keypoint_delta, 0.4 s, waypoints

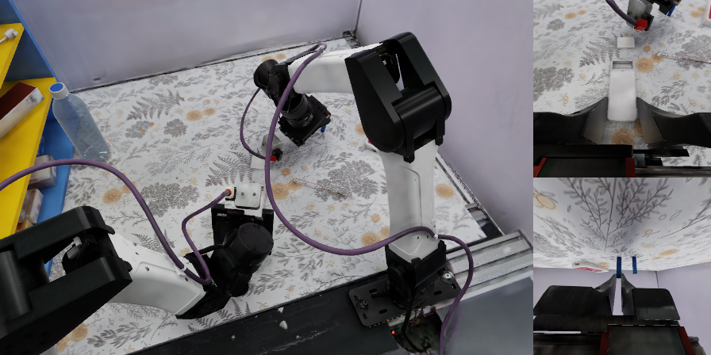R 129 650 616, 34 88 33, -62 -5 78, 9. L -42 679 367, 10 36 93, 99 0 -10, 54. Camera 702, 0 82 57, 100 0 0

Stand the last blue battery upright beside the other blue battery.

R506512502506495504517498490 L501499501490501500520502500
